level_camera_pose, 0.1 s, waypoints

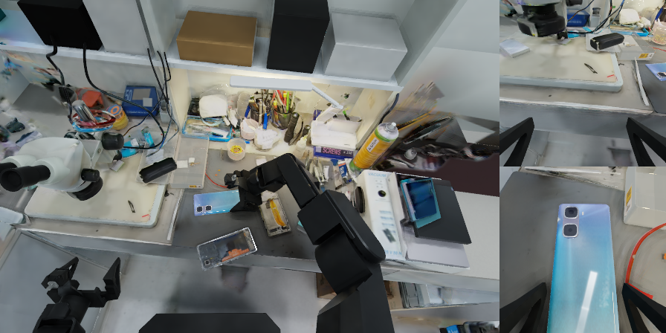R -12 734 332, -67 74 -10, -15 -1 99, 79. L -336 670 123, 1 37 93, 100 -2 0, 99. Base. Camera 754, 5 85 52, 100 -6 0
R497684333433574490485499599079 L416667281501537593600498500099 B500500500

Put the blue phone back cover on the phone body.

R497685333433574489485500599078 L416668281501537593600498500099
